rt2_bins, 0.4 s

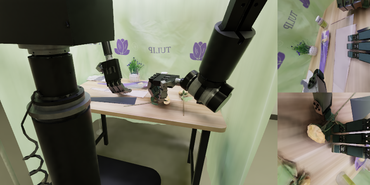R 453 -198 18, 4 -6 -100, -86 -51 0, 28, tips -111 -66 130, -99 -99 128, -75 -117 127, -53 -137 120. L 535 102 103, 96 0 -27, -16 -81 -56, 114, tips -111 41 144, -161 174 130, -134 194 129, -109 215 122. Camera -374 -331 408, 88 27 -38, 29 -96 0

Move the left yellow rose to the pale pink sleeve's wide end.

0 128 128 125 128 128 128 221 128 125 125 134 136 123 134 137 123 133 136 124 128 128 128 128 128 128 0 128 128 128 128 128 128 128 128 128 128 128 128
